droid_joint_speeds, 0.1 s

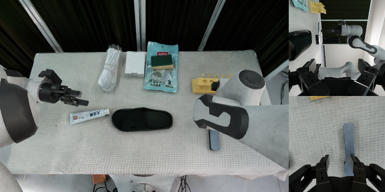R joints 28 8 -28 -148 9 154 -47, 440 -270 79, -1 1 -100, -12 -99 0, 42. L joints 3 38 29 -114 -66 60 26, 447 245 191, -14 -99 0, -1 0 100, 85. Camera 186 6 855, 40 1 -92, 5 -100 0

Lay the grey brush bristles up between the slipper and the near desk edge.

[-0.07, 0.01, 0.02, 0.01, 0.03, -0.01, -0.37, 0.50, 0.00, 0.00, 0.00, 0.00, 0.00, 0.00, 0.00, 0.00]
